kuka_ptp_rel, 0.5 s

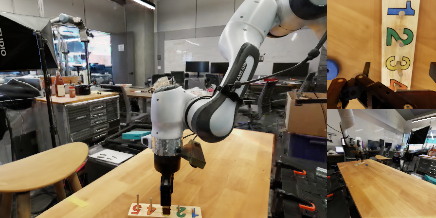R joints 19 38 16 -111 -19 147 22, 496 359 39, -1 0 -100, -44 90 0, 88. Camera 238 803 435, 51 -84 -21, -85 -52 0

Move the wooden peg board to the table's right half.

PTP_REL {A1 0.39, A2 1.37, A3 -0.47, A4 0.61, A5 -0.34, A6 0.76, A7 0.23}
GRIP(87.7)
